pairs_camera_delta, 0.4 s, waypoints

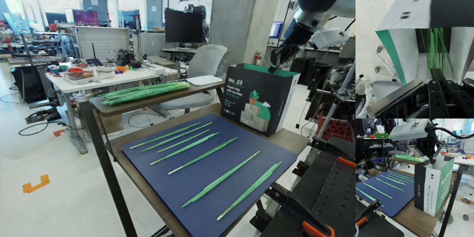R 346 -179 643, -16 61 78, -85 32 -42, 4. Camera 361, 4 -89 -46

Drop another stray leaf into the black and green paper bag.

position x=+0 y=-2 z=+1 rotation rx=-0.3 ry=-0.1 rz=+0.0 grip=-4
